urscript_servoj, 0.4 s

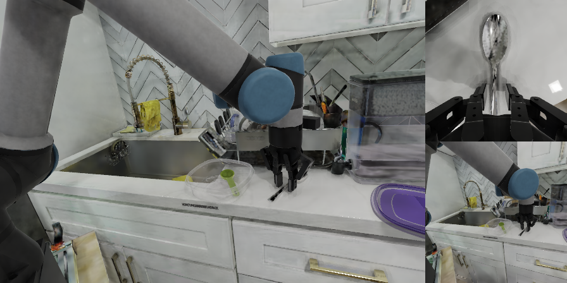R joints -206 -60 102 -133 -90 -34, 599 -147 26, 0 0 -100, 13 -99 0, 27. Camera 221 -457 321, 47 81 -33, 84 -54 -12
servoj([-3.6011, -1.0461, 1.7883, -2.3141, -1.5699, -0.5929])
rq_move(173)

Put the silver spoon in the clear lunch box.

servoj([-3.5973, -1.0603, 1.7847, -2.2971, -1.5699, -0.5876])
rq_move(254)
